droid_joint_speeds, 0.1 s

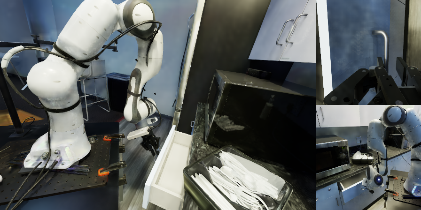R joints 9 35 5 -142 -111 141 71, 402 19 -121, 37 -48 -79, -65 47 -60, 26. Camera 190 -509 431, 31 87 -39, 95 -28 12

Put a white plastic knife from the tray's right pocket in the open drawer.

[0.02, -0.01, -0.02, -0.01, 0.00, 0.01, 0.00, 0.71]
